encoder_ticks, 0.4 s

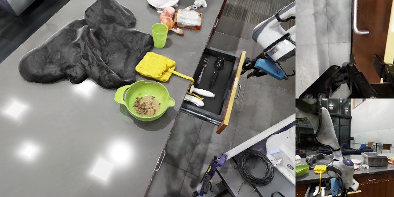R joints -23 13 4 -152 63 164 -29, 387 -141 -55, 21 19 -96, 75 60 28, 32. Camera 55 621 763, 46 -23 -86, -46 -89 -1
1783,2196,2099,324,2770,3916,1712,32

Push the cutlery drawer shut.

1755,2338,2185,506,3041,3809,1491,32
